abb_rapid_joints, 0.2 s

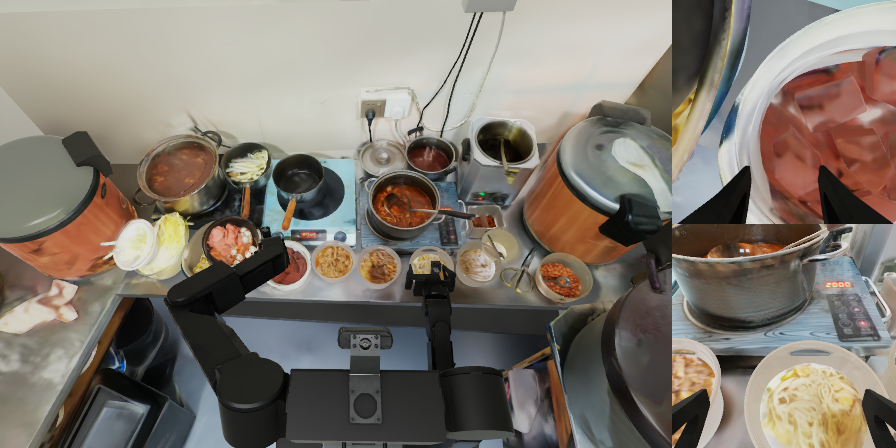R joints 5 4 -1 -104 -4 1 33, 440 -221 147, 92 1 -39, 1 -100 0, 99. L joints 53 -37 -79 84 77 64 -65, 457 274 92, 4 14 -99, 30 -95 -12, 43. Camera -86 38 1331, 50 2 -87, 2 -100 -1
T_ROB_R: MoveAbsJ [4.9,3.7,-1.3,-104.5,-4.2,0.6,33.0], vmax, fine, tool0;
T_ROB_R: g_MoveTo 99.4;
T_ROB_L: MoveAbsJ [52.9,-36.6,-79.5,83.6,76.8,64.3,-65.0], vmax, fine, tool0;
T_ROB_L: g_MoveTo 43.0;

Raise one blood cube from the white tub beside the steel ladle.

T_ROB_L: MoveAbsJ [52.0,-35.8,-78.6,83.6,77.4,64.1,-64.6], vmax, fine, tool0;
T_ROB_L: g_MoveTo 42.8;
